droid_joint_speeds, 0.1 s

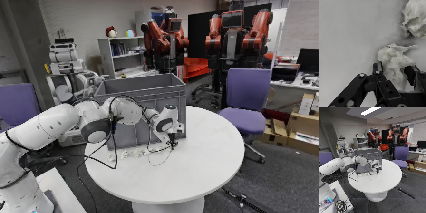R joints -27 67 24 -64 -16 132 5, 771 -129 19, 11 15 -98, 21 96 17, 40. Camera 63 -768 745, 64 65 -40, 69 -72 -7

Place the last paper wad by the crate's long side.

[-0.07, -0.20, 0.04, -0.16, 0.02, -0.07, 0.00, 0.36]
